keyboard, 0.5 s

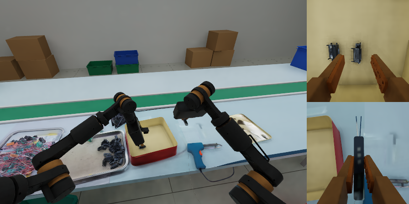R 155 471 566, -8 86 50, 99 0 15, 11. L -65 574 509, 24 97 8, 28 1 -96, 32. Base. Camera 628, 0 55 83, 100 0 0

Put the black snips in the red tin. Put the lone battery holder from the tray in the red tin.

R> x11 L> a38 r84 w27 i3 q9 l6 z40 B 0 0 -0.1
